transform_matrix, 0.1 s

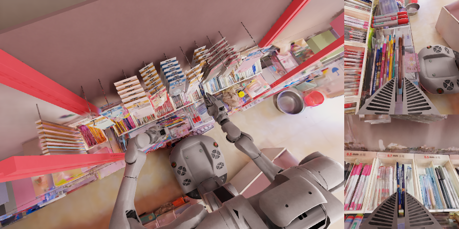R 500 -158 317, 91 -6 -41, -4 -100 5, 13. L 398 184 272, 12 -48 -87, -98 6 -17, 14. Camera 251 209 1310, 21 -10 -97, -41 -91 0
right matrix: 0.415 -0.043 0.909 0.500 0.029 -0.998 -0.060 -0.158 0.909 0.051 -0.413 0.317; gripper: 0.013
left matrix: -0.134 -0.984 0.116 0.398 -0.875 0.063 -0.480 0.184 0.465 -0.166 -0.869 0.272; gripper: 0.014

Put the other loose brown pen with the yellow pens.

right matrix: 0.421 -0.043 0.906 0.492 0.032 -0.998 -0.062 -0.157 0.906 0.055 -0.419 0.321; gripper: 0.012
left matrix: -0.135 -0.984 0.115 0.398 -0.878 0.065 -0.474 0.186 0.459 -0.165 -0.873 0.269
